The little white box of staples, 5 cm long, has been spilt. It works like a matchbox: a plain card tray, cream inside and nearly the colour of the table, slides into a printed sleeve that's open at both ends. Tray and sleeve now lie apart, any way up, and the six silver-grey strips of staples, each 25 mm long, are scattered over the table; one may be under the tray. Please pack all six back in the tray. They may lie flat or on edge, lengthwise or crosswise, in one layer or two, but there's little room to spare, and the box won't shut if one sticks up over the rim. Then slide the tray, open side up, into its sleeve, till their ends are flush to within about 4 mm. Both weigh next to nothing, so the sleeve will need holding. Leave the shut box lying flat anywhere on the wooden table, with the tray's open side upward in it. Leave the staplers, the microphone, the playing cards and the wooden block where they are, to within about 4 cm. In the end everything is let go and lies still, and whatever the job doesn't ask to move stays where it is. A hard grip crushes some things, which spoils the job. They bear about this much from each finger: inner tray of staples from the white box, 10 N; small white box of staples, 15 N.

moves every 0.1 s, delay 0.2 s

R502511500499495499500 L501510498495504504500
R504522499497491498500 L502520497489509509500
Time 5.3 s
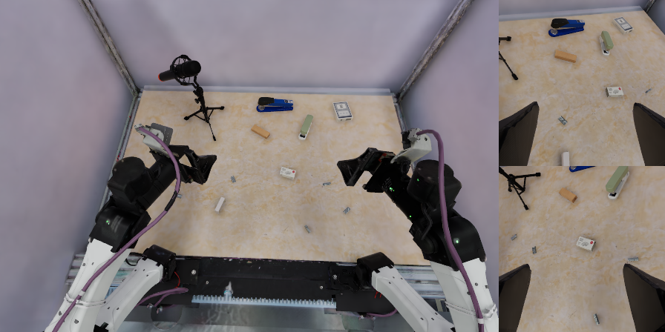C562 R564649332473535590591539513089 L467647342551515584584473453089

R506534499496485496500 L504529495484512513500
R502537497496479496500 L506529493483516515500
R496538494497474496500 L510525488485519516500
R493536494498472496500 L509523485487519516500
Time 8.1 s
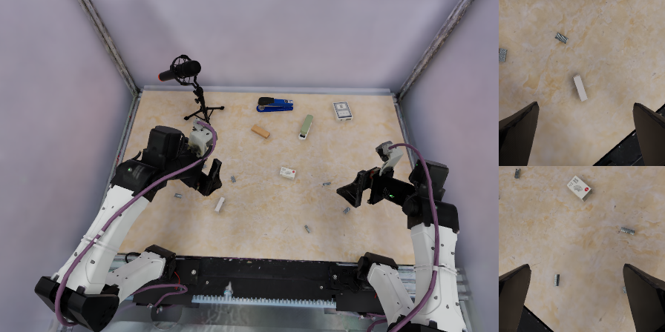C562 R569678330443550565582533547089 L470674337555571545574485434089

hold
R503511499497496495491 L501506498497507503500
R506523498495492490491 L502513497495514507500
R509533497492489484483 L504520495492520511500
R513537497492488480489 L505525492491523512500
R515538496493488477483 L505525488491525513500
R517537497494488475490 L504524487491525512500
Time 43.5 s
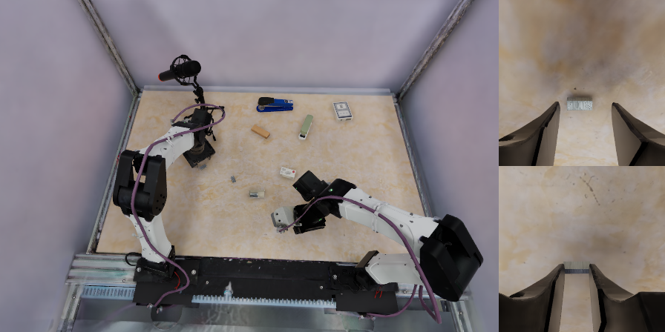C562 R541717310469595490477503597024 L452723375480593530581498559048

R467488528504532504500 L500511492496502501500
R466488529505532504500 L500511492496501501500
R465488530505532504500 L500511492497501501500
R465488530506532504500 L500510492497501501500
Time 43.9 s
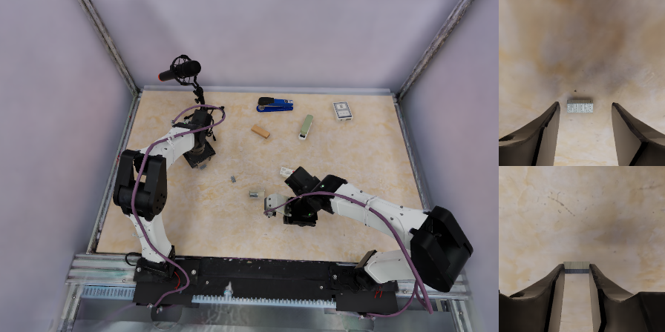C562 R537717314470595497505504600024 L452724375480593530581498559048

R465487530506533505500 L501508493
R465487530506533505500 L501504497
R464487530506533505500
R464487530506533505500
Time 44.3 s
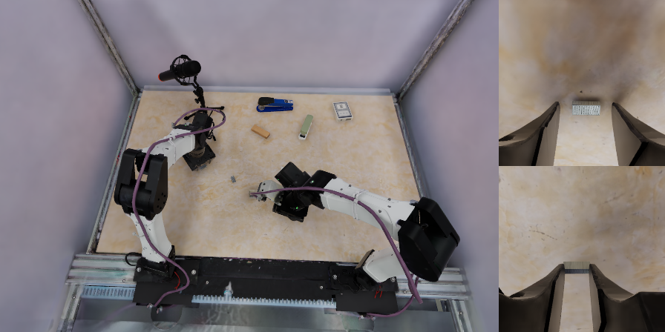C562 R531716319473596506532503595024 L452726373480594528581500558048

R464487530506533505500
R465487529506533505500
R465487530506533505500
R467487529506533504500
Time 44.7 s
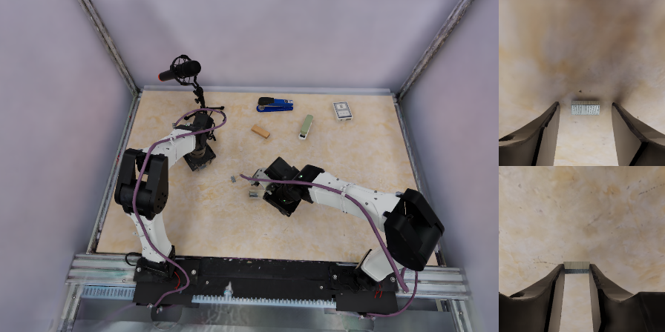C562 R524716325477596514558502582024 L452727373480594528581501558048

R469488528506533504500
R471488526505533503500
R472488525505533503500
R472489524505533502500
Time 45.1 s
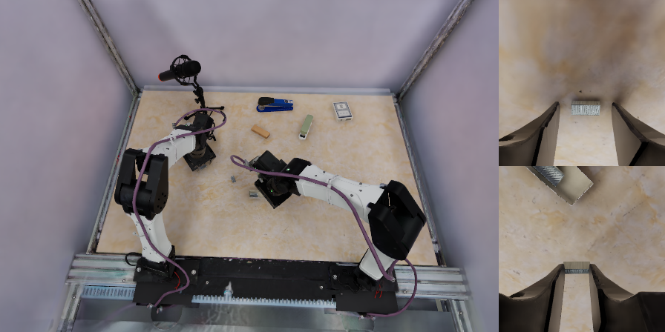C562 R517715331481596523579501562024 L452727373480594528581501558048

R472489524505533502500
R474490523505533502500
R475491523505533501500
R477495522505533501500
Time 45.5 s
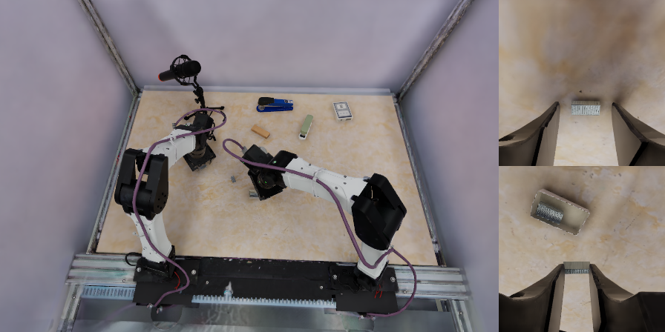C562 R510714337489595528593500537024 L452727373480594528581501558048

R478498521505532501500
R484499516504524501500
R490502512505517501500
R493502509505510501500
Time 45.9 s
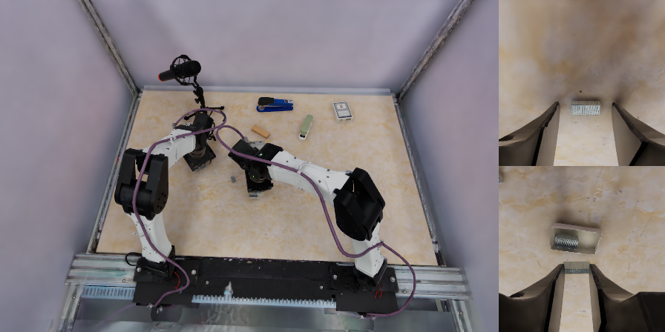C562 R504714342497595530600500509024 L452727373480594528581501558048

R493503509506506501500
R492506509505504501500
R492507509505503500500
R492509509505503501500
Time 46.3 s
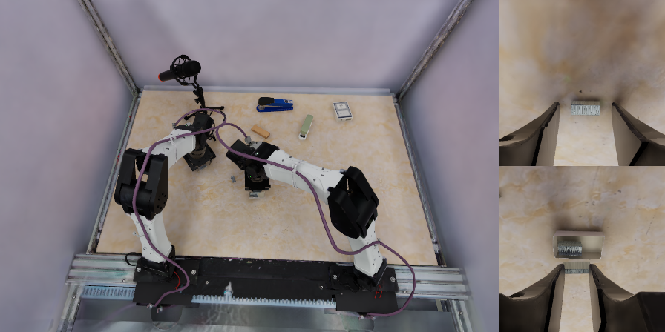C562 R503716343501596530600499500024 L452727373480594528581501558048

R493509509506502501500
R492508509506502501500
R493505509506502501500
R492502510506502501500
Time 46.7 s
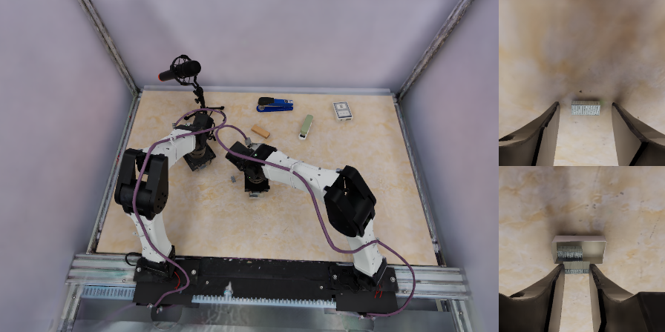C562 R503719343502596529600499499024 L452727373480594528581501558048

R492501509506502502500
R493500509506502501500
R493500508506501501500
R494500508506501501500
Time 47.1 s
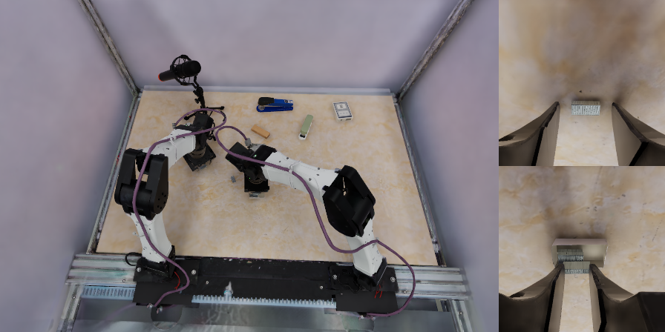C562 R503720343501596529600499498024 L452727373480594528581501558048

R494500507505501501500
R496500505503501501500
R498500503
hold
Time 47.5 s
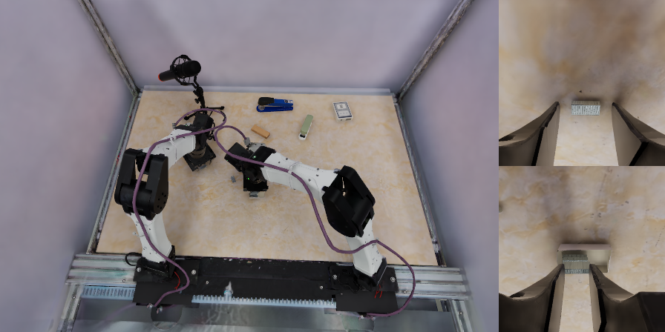C562 R502720345501594533600500498024 L452727373480594528581501558048

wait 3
R500500501
R501502503
R501502503
R501502502
R501501502
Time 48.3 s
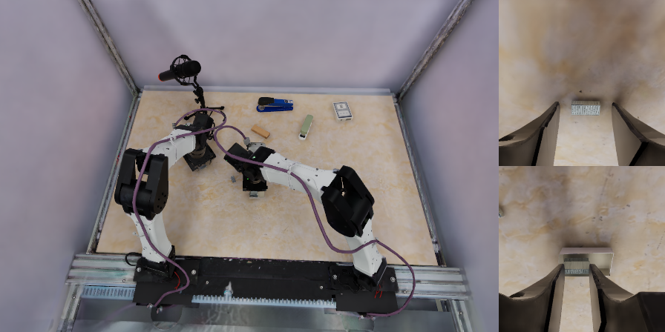C562 R502720345501594534600500497024 L452727373480594528581501558048

R502501502
R502501502
R502501502
R501501501
R501501501
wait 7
R500500499500500500519
R499500499500500500518
R500500499500501500515
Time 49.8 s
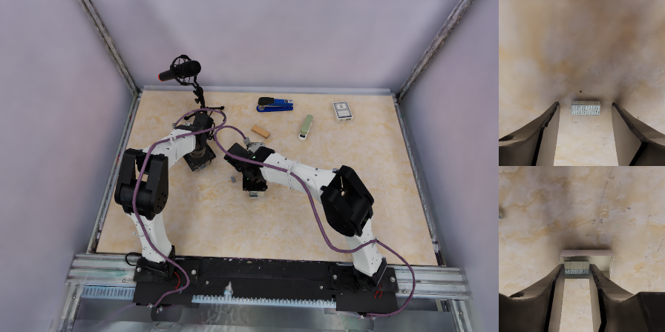C562 R502721346501594534600500497025 L452727373480594528581501558048

hold
hold
hold
R498500496500499499500
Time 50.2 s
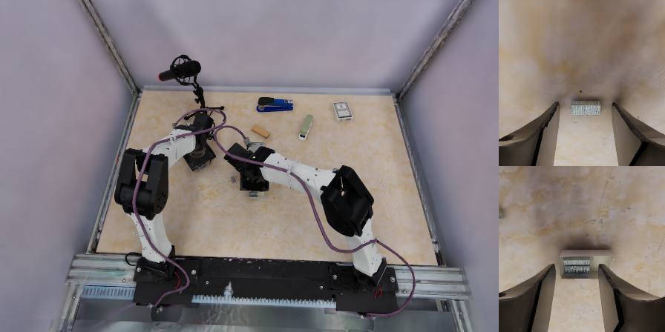C562 R502721346501594534600500497041 L452727373480594528581501558048

R496500493
R497500494
R497500494
R498503495499499499500
R498507495499499498500
R499509496498499498500
R498510496498499497500
R498509497
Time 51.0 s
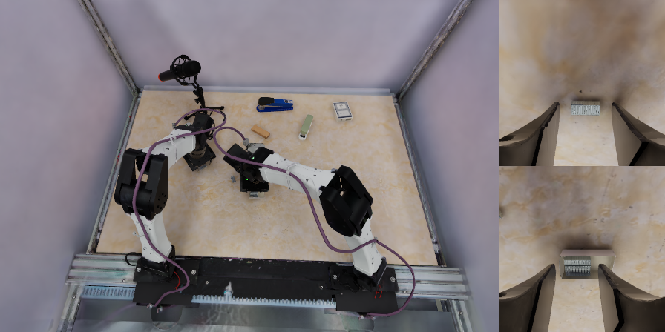C562 R501722345502594534600499498041 L452727373480594528581501558048

R497507497499499498500
R496504498
R496500499
R495498499
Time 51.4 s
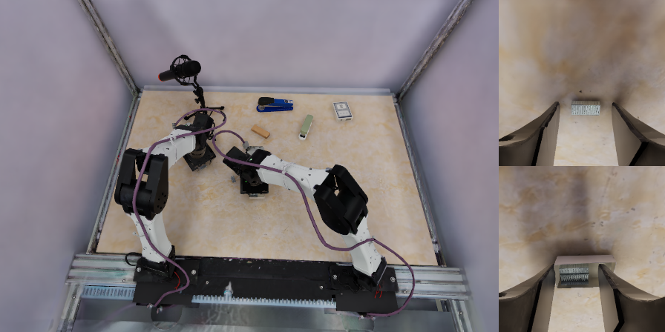C562 R502726344505595531600496498041 L452727373480594528581501558048

R495496499
R495496499
R495496499
R495496499
R495496499
R495496500
R497496501
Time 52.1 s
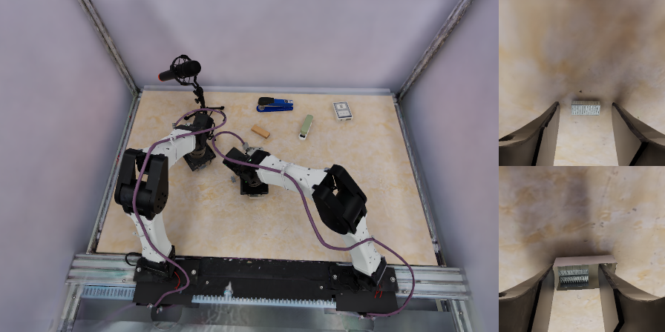C562 R502727344505595531600495498041 L452727373480594528581501558048

R499498501
hold
R502501500
R502501499
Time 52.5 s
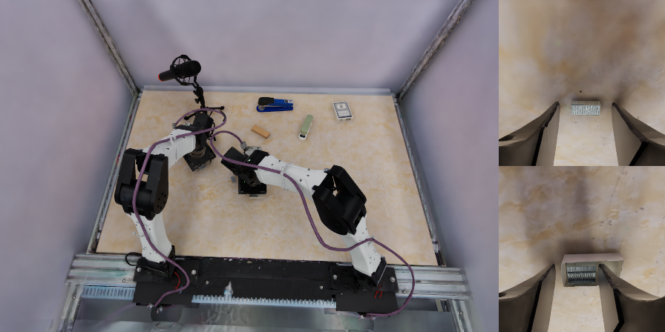C562 R501726344504595532600496499041 L452727373480594528581501558048

R502501500
R502501500
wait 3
R501500501500501500482 L500500500500500500471
R501500500500501500482 L500499500500500500471
R501500500500501500487 L500499500500500500480
hold
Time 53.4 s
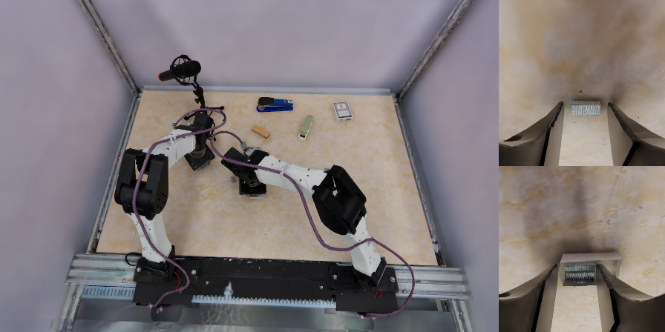C562 R501726344504595531600496499031 L452727373480594528581501558032

hold
hold
R500500501500500500510 L500499500500500499506
R500500501500500500510
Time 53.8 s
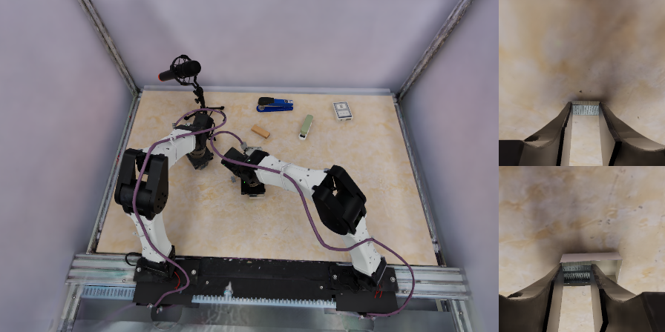C562 R501726344504595531600496499026 L452727373480594528581501558024

R501500501500500500508
hold
hold
hold
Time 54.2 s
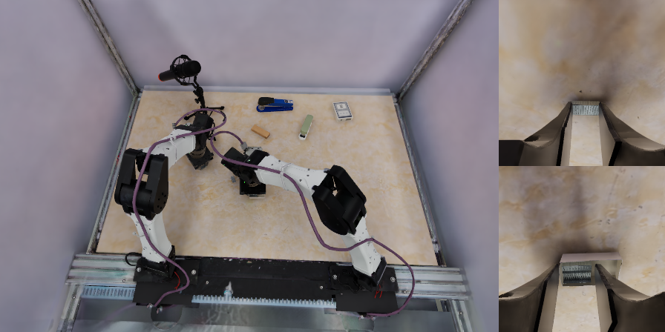C562 R501726344504595531600496498035 L452727373480594528581501558024

R501486500
R502472500
R518462504500499500506 L503485498500502500500
R534456509501498501506 L504471496
R548464508501497501509 L512467485500506500500
R554473509501497502506 L521468478501510499500
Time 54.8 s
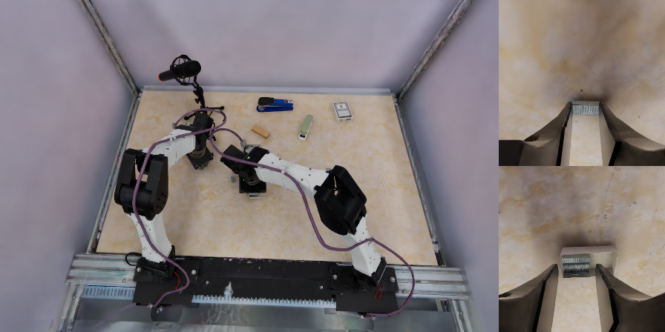C562 R502722344505595531600495499038 L452726372479594527581501558024

R549486505501495502500 L527475471501512499500
R541495505501494503506 L529488462498513500500
R536498505501493504506 L527500458496513501500
R534496507502492505500 L527505457496513502500
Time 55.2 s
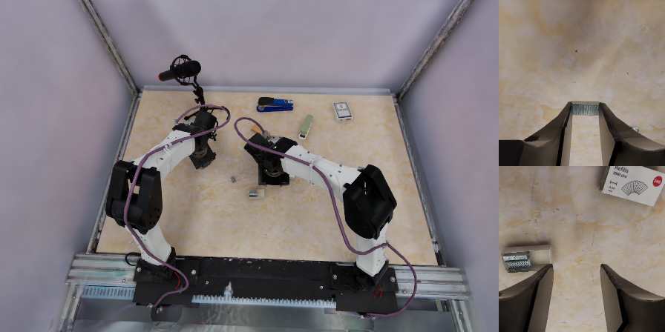C562 R520715347508595531600493496046 L457715366483593532586498551024

R521493506502493506500 L519506469497509501500
R521492507503493506506 L519503471498508501500
R523494507503493506506 L520501472499508500500
R531497505502493506500 L525502464499509501500
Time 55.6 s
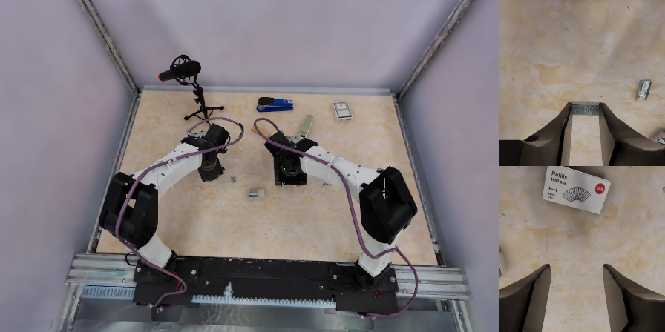C562 R533716348508595531600492498051 L465715354487594532592500539024

R523495505502494506500 L520502472499507501500
R524494508503494506500 L521502474499506501500
R523495508503492506500 L521503475499505501500
R531497506502492506500 L526504468499507502500
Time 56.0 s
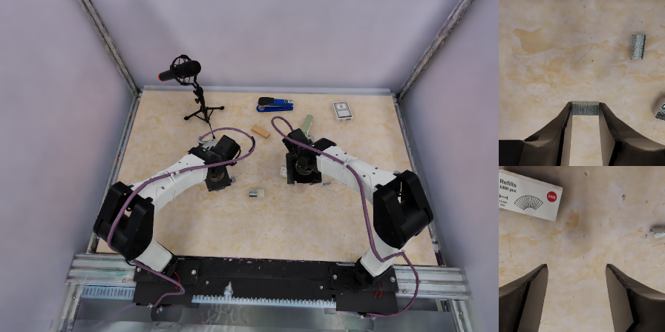C562 R544716350506595531600493500056 L472714345491594533596499529024

R523496506502493505500 L521503475499506502500
R522495507503493505500 L524501488500505502500
R521496507504492505500 L528501500500505502500
R527498506503492505500 L538500506501507502500
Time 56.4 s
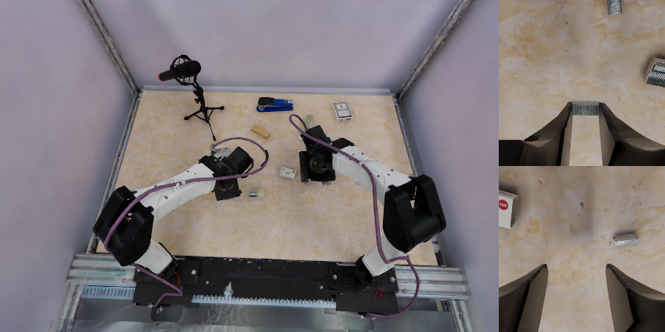C562 R554716351505595530600495501056 L480714336495594533598499519024

R529501507503493505500 L547500513501509502500
R524504508504493505500 L547501517501509502500
R517508506504492505500 L542502519501509503500
R507511505504492505500 L538506518500509503500
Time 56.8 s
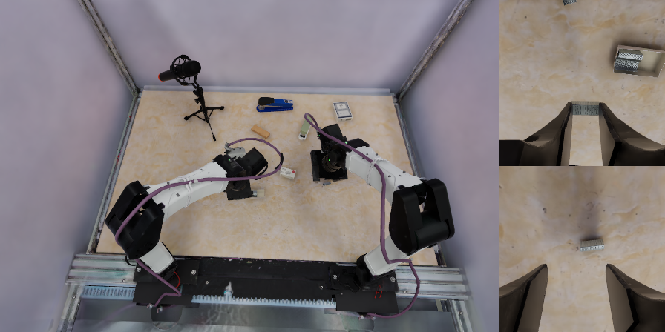C562 R565717352504595530600495503056 L491712337498594533599498511024

R499511505504493505500 L533509514500510503500
R494510506505494505500 L528512512500509503500
R492509505504495505500 L521511508500507503500
R493509504503496505500 L515514506500505503500
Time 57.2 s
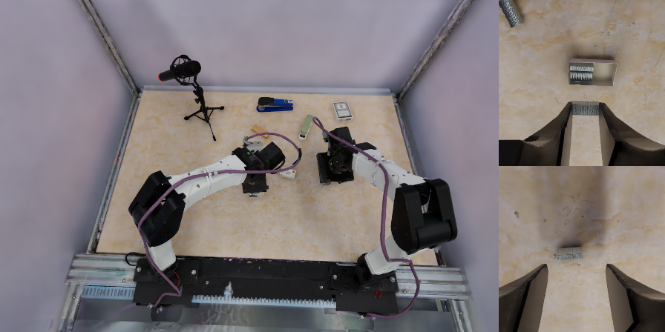C562 R570721352502595530600496506056 L502712341501594534600498503024

R493509503503497504500 L511516504500504502500
R494509502502497504500 L508518504500503502500
R494510501501497503500 L509519505
R494509501501497503500 L508519504
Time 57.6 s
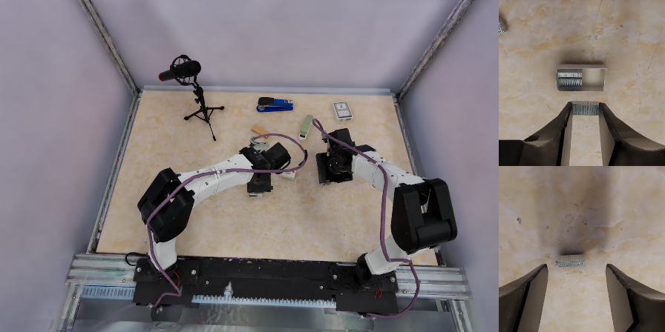C562 R569722353501594533600497507056 L505714342501594534600499499024

R494507501501497503500 L506521502
R495505500501497503500 L505522501
R495504500501497503500 L504523500
R495504500501497503500 L503522500
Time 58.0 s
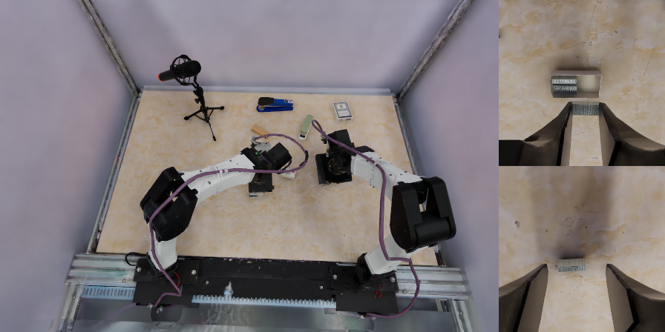C562 R569724353501595533600497507056 L507716343502594535600498499024

R495504500501497503500 L502519499499502502500
R495503500501497503500 L502517499
R496502500501498503500 L502515499499501502500
R497500501 L502514499
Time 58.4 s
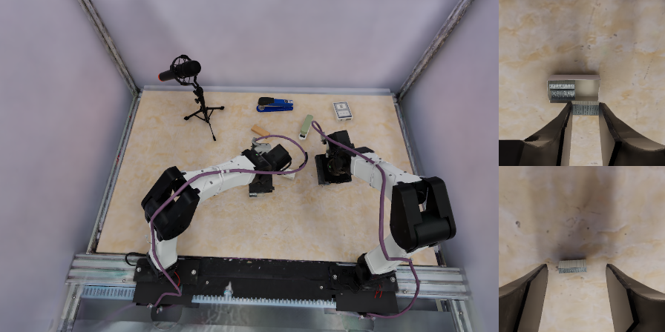C562 R569725353499594533600498508056 L507718343502594535600498499024

L502513499
L502512499
L501510499
L500505499
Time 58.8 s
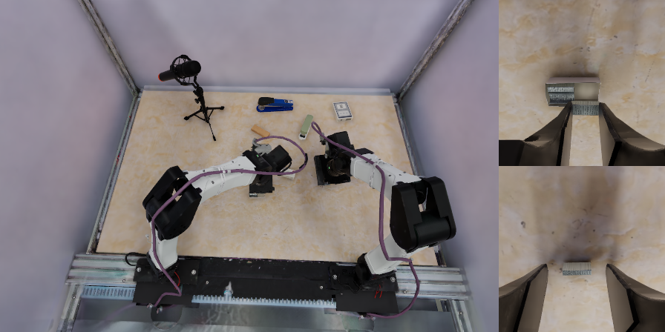C562 R568725353497594534600500510056 L507720344502594535600499499024

hold
hold
hold
hold
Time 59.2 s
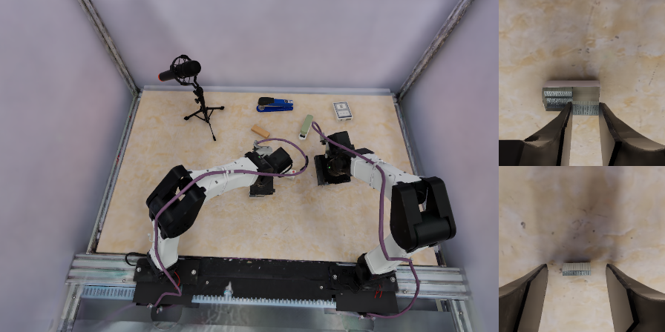C562 R568725353497594534600500510056 L507722343501594534600500498024

L500499500500500501515
L500499500500500501515
L500499500500500501512
hold
hold
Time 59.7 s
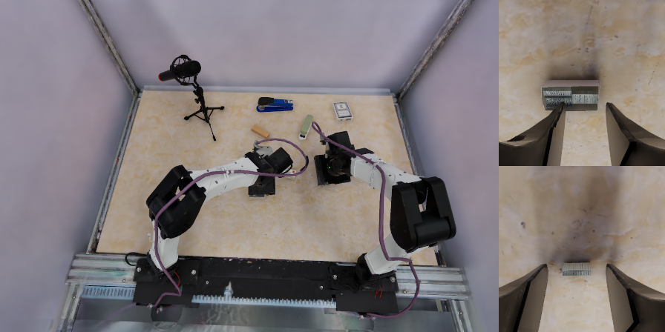C562 R568725353497594534600500510056 L508722343501594534600500498038

hold
hold
L500498502
L501497502
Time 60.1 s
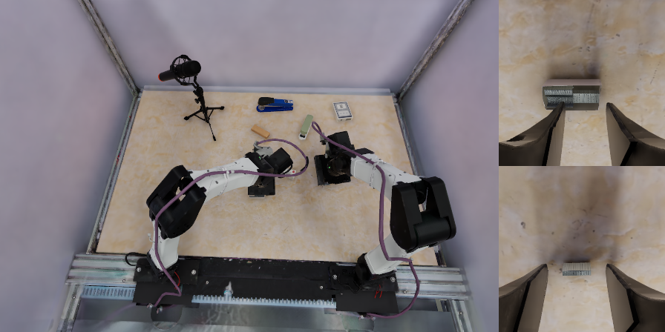C562 R568725353497594534600500510056 L507722343500594533600501498038

L502497503
L502497502
L502498502
hold
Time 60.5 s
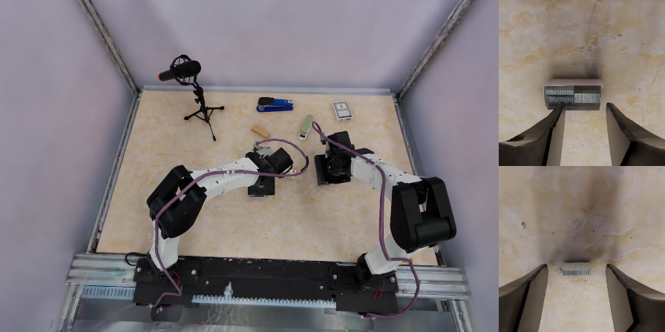C562 R568725353497594534600500510056 L507722343500594534600501498038

hold
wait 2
R500500500499500500463
R500500500500500500463
R500500500500500500473
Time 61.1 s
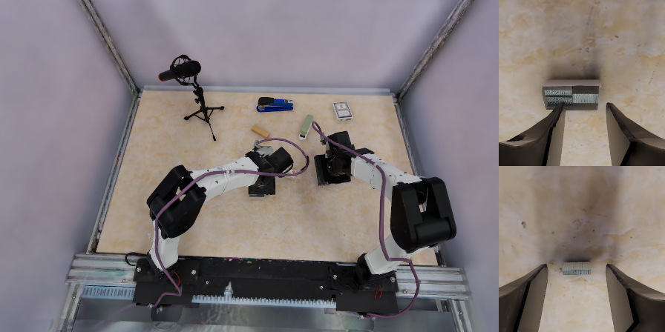C562 R568725353497594534600500510051 L507722343500594534600501498038

hold
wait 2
R500500501500500500506 L494489503500503500500
L489478507500506500500
R497488500 L476476513500512500500
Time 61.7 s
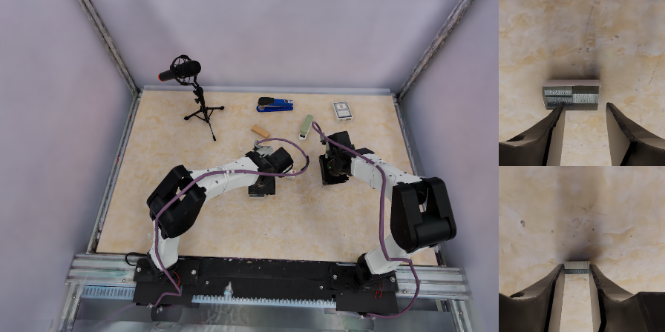C562 R568725353497594533600500510024 L507722343500594534600501498038

R494475500 L467474518500517499500
R493473500 L469477515500516497500
R480473500 L469483511500518497506
R467480495500501500500 L472491507499520498506
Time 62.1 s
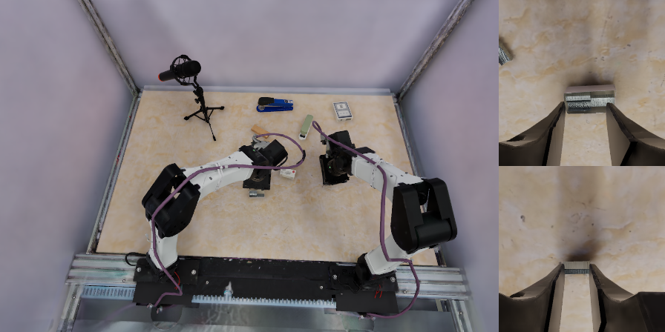C562 R568723353497594533600500510024 L502717348501594534599503489038

R459485490499502499500 L473495506499521498505
R457489491499504499500 L472494510499522497500
R459493492499506498500 L471491512500521496500
R460497493499507497500 L473490512501522495500
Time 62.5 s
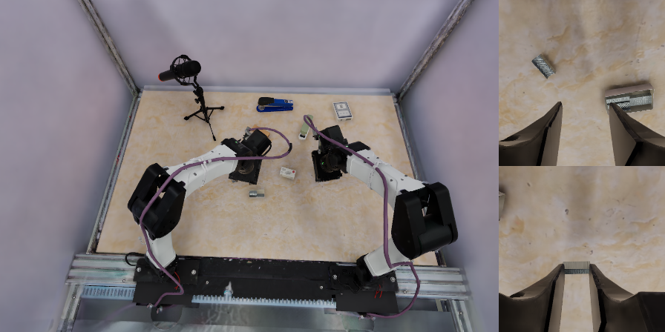C562 R558716352494594534599502512024 L492715352505595532597504474044

R458501493499507497500 L473490511501523495500
R458503493499508497500 L474491511501523496500
R460502493499508497500 L474492511501523496500
R459501495499508497500 L474492511501523496505
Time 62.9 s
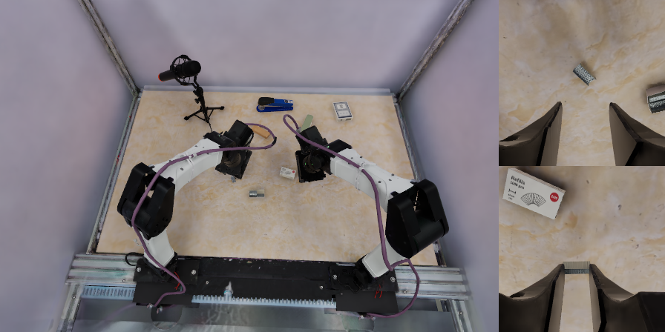C562 R543713350494594534599503510024 L482714358509595530591504459044

R459501495500507496500 L474491511501523495505
R459502494500507496500 L475490511501523495500
R459502492500507496500 L474489511501524495500
R460503492500507496500 L475489512501524495500
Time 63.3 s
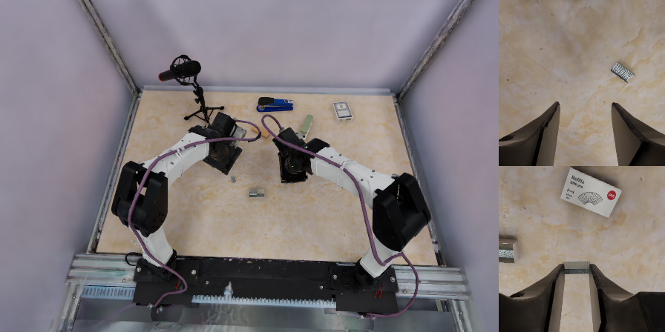C562 R529712349494594534600503507024 L472714363514595527583504444048

R464503494500507496500 L478489513501523495500
R469508494500507495500 L483498511501520495500
R475512495500506495500 L490508506500518495500
R480514495500505495500 L495516502498515495500
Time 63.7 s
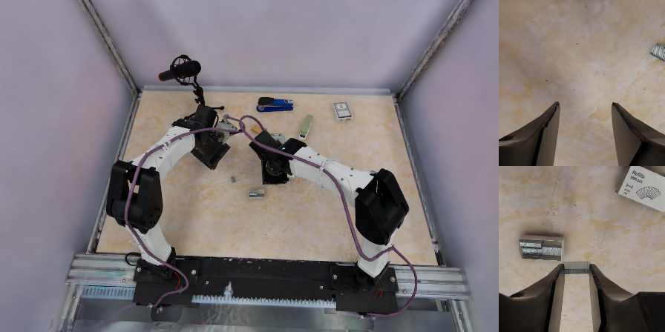C562 R515710347495594534600504504024 L462712368519595525572504431048

R487513497500504495500 L499514500498511495500
R493514499501504495500 L502510499499507494500
R498516501502503496500 L505505499500505494500
R500517501502502496500 L506504498500503494500
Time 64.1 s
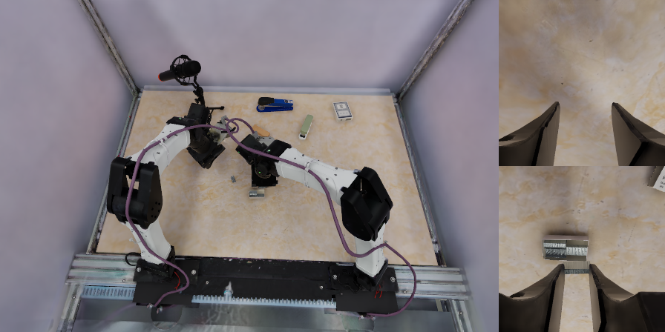C562 R508713346496594533600503501024 L458714370521595522563504423048

R500519501502501496500 L506504497500502494500
R501521500501501496500 L505504497499502495500
R502523500501501495500 L504504496499502495500
R502524499501501495500 L503501497499501497500
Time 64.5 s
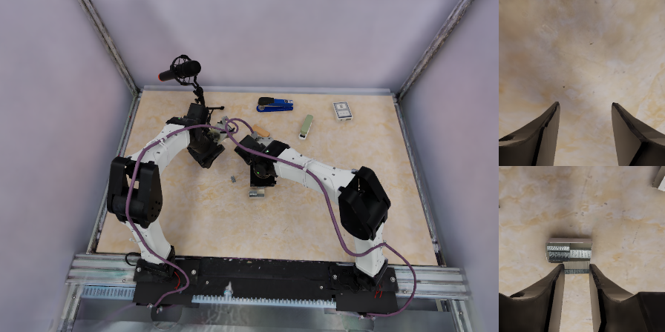C562 R507714346496594533600504500024 L459715370523595522561503421048

R502523500501501495500 L502501497
R502520500501501495500 L501499499
R502517500502501496500
R502515500502501496500
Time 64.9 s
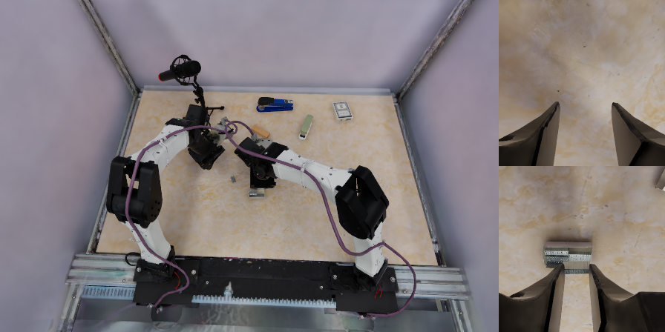C562 R507716346497594533600503500024 L459716370526594520560500420048

R502514500502501496500
R502512500502501496500
R502512500502501496500
R502511499501500496500
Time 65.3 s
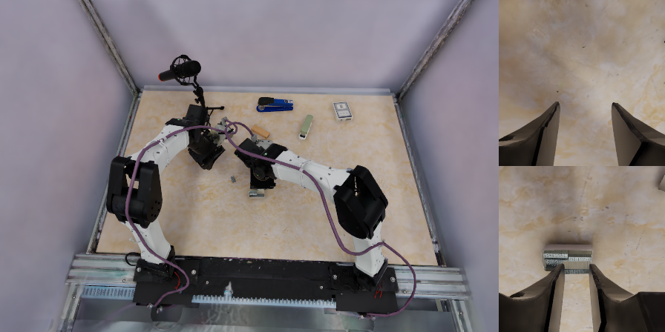C562 R507718346497594533600503500024 L460716370527594520560500420048

R502509498500500497500
R501505499
hold
hold
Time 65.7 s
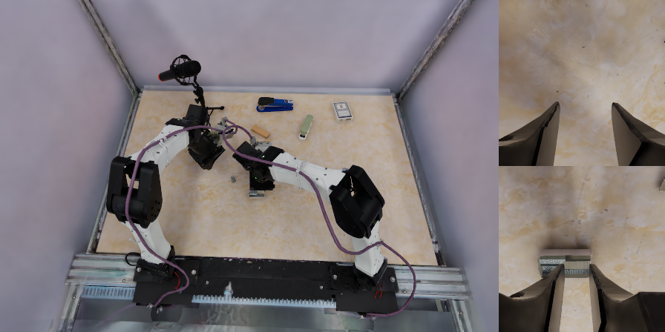C562 R507721346500594534600500500024 L460716370527594520560500420048

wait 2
R500501499
R500502498499500499500
R500502498
R500502498
R500501498
